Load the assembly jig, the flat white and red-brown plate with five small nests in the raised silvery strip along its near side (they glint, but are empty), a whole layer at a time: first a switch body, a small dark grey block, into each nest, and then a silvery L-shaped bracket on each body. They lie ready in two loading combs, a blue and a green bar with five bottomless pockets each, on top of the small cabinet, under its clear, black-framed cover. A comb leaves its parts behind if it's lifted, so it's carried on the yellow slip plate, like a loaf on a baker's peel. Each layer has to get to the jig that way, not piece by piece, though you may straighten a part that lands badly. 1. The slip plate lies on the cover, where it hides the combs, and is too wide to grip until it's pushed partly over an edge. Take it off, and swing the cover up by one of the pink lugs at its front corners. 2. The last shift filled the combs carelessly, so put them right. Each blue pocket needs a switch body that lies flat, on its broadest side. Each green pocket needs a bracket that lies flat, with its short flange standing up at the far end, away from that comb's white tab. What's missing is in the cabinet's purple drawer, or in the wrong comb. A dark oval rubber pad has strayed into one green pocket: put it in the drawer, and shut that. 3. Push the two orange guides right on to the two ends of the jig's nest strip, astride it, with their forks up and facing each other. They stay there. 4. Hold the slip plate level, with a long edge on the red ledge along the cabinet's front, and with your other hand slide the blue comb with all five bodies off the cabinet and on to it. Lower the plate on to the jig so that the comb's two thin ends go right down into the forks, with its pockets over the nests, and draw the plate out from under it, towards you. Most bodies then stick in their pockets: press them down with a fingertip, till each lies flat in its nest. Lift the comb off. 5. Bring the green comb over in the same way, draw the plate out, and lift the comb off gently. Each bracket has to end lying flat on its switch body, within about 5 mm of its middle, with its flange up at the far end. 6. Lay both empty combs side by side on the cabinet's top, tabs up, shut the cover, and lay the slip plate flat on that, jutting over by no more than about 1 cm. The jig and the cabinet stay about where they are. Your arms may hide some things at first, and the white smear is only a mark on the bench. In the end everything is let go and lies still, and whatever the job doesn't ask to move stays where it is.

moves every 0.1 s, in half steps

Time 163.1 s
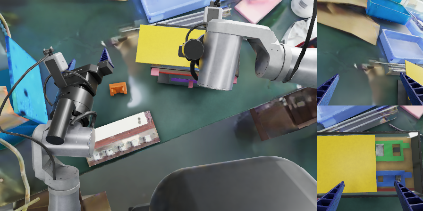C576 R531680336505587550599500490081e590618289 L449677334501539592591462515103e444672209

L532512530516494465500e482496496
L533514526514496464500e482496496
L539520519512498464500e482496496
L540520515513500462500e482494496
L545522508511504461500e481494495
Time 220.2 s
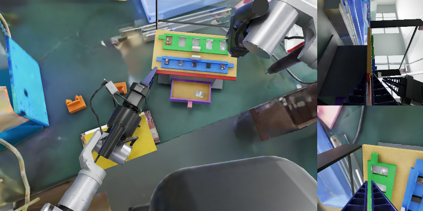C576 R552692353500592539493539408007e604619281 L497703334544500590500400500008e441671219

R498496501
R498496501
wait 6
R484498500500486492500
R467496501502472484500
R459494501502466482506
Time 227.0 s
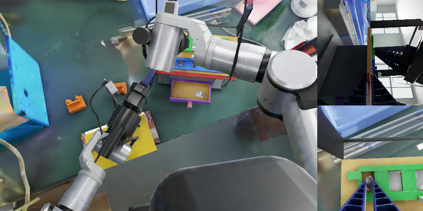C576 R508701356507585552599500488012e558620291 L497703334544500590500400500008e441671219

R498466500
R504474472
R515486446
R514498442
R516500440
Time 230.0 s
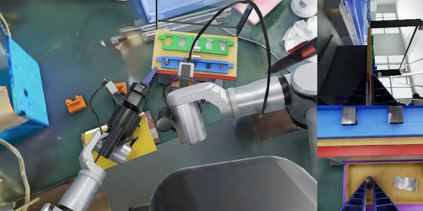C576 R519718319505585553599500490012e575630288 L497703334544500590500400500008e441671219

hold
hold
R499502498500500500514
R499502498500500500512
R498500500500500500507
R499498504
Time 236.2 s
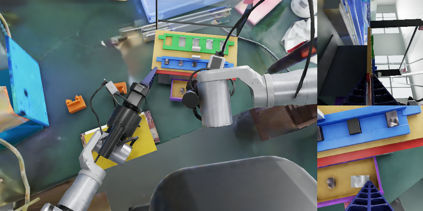C576 R537708316512592538596499473001e591621288 L497703334544500590500400500008e441671219

R485434521506484499500
R482462527509470498500
R482482525509464496500
R483484531509464496500
R481484530508464494500
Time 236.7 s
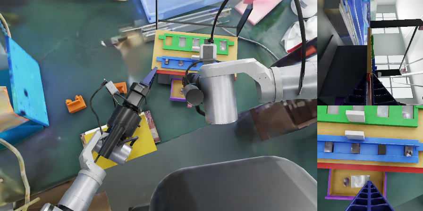C576 R532700322502589546600497501001e592615289 L497703334544500590500400500008e441671219

R480482534510464494500
R479484536509464496500
R482486535509464496500
R481484537510466494500
R482486535510466494500
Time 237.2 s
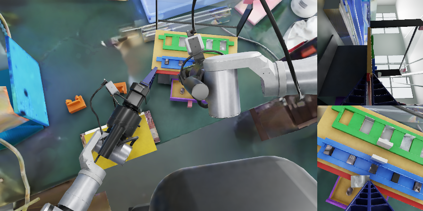C576 R526696331490585552594491534001e592612289 L497703334544500590500400500008e441671219

R481486537509464496500e511496496
R481490537509464496500
R481490537509466496500
R482492535509466496500
R484492535509466496500
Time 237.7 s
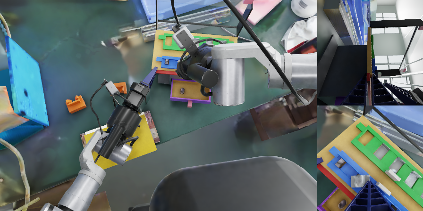C576 R520694339475581553577483562001e594610288 L497703334544500590500400500008e441671219

R482494535510464494500
R483494537510464494500
R484496535509466496500
R483496537509466496500
R484498535510466494500
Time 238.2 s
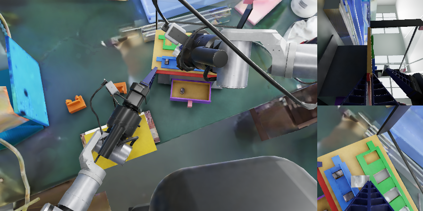C576 R515693347461578548550474582001e593607289 L497703334544500590500400500008e441671219

R481498537510466494500
R480500534507464496500
R483498537509466496500
R488496536509472496500
R490498524505480497500
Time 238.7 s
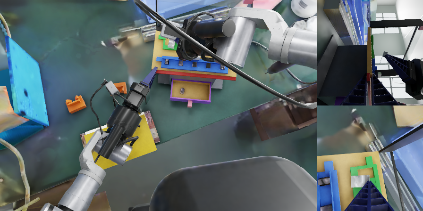C576 R510693354451577541524467591001e589606291 L497703334544500590500400500008e441671219

R491498522505484497500
R492500519505484497500
R492500517504484499500
R492498515504488501500
R495500511502492500500
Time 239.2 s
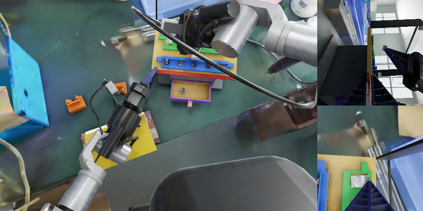C576 R508693358448577536509463592001e586607291 L497703334544500590500400500008e441671219

R496504507
R499508506
R500512502
R500506502
hold
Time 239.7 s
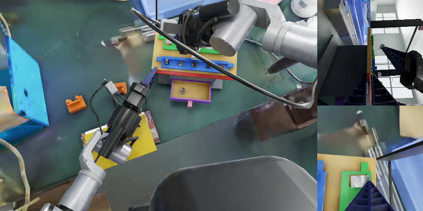C576 R507695359447577535507463593001e585609291 L497703334544500590500400500008e441671219

hold
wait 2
R500506500
R500512500
R500510500
R500508500
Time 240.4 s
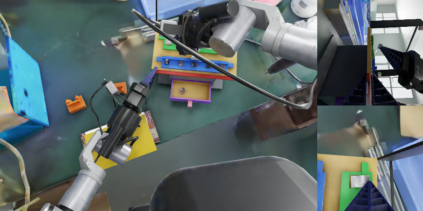C576 R507696359447577535508463593001e585610291 L497703334544500590500400500008e441671219

R500510500502502500500
R500510500
R503508495
R503504495
R505504495
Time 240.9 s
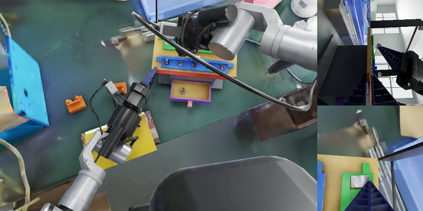C576 R507697359447576536508462592001e585611291 L497703334544500590500400500008e441671219

R507502496
R505502495
R504502499
hold
hold
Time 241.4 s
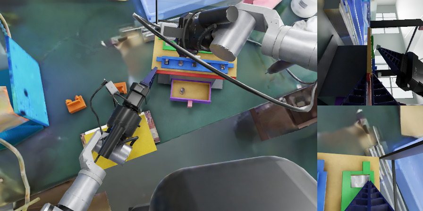C576 R507697358447576536508462592001e586611291 L497703334544500590500400500008e441671219

hold
R502500500500500500514
R502500500500500500508
R500500500500500500505
hold
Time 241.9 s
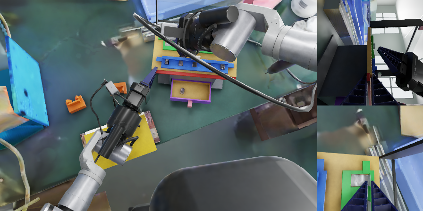C576 R508698358447576536508462592008e586611291 L497703334544500590500400500008e441671219

hold
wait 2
R502488499
R505476497
R505468497
R501466496
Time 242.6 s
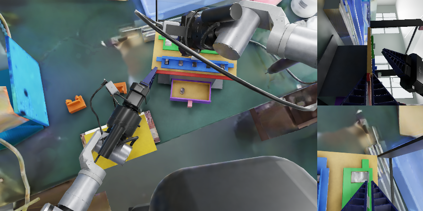C576 R509694357447577536508462592008e588608291 L497703334544500590500400500008e441671219

R500478498
R498490501
hold
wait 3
R502498482499512504500
R503498478499514506500
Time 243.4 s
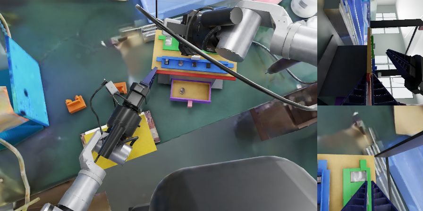C576 R509691357447576539513462592008e589606291 L497703334544500590500400500008e441671219

R503502460499516506500
R504500472499514506500
R502504455496518507500
R507502450495530511500
R502502437495530513500
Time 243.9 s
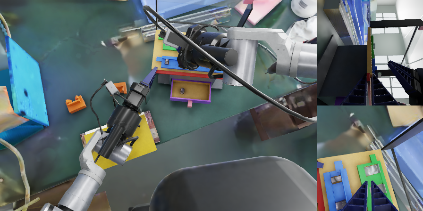C576 R511691347451573548536466587008e596608288 L497703334544500590500400500008e441671219

R504502437495530513500
R504504439495532513500
R506506440497532514500
R504510439497530514495
R502514439494530515495
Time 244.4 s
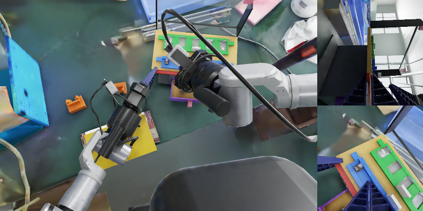C576 R514692334460569560564474572001e600619284 L497703334544500590500400500008e441671219

R504518439494532515500
R505524435495532513500
R505530433495532513500
R504534437495532513500
R506540438495532513500
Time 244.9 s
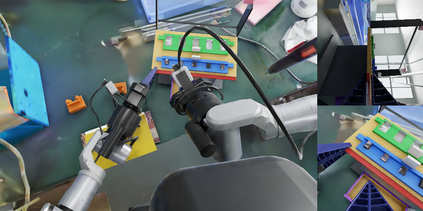C576 R516698320472566570586485549000e597634279 L497703334544500590500400500008e441671219

R507542436493532513500
R509544436493532513500
R508542440495532513500
R509542445495532511500
R507538454496528509500e478558454
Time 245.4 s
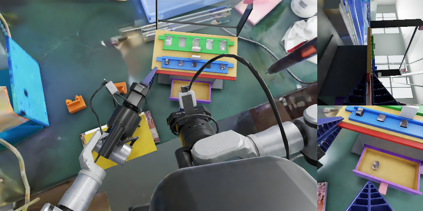C576 R518708306485566574597497522000e590650271 L497703334544500590500400500008e441671219

R505528468496520507500e488542462
R504526493497510503500
R499522512
R497516514
R497512512
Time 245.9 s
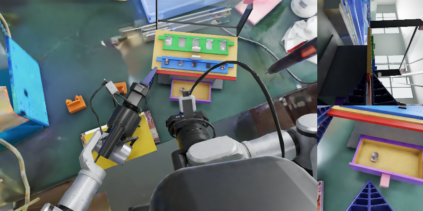C576 R518713305488567574599499516000e588654267 L497703334544500590500400500008e441671219

R496510509
R498508510
R498506510
R498506510
R498508510e502506492
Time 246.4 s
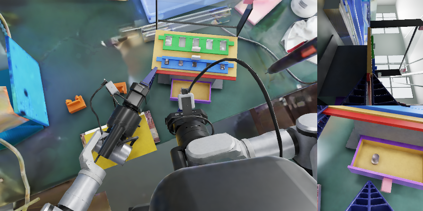C576 R518716308488567574599499516000e588654267 L497703334544500590500400500008e441671219

R498508510e502506492
R499506504
hold
hold
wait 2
R501500515
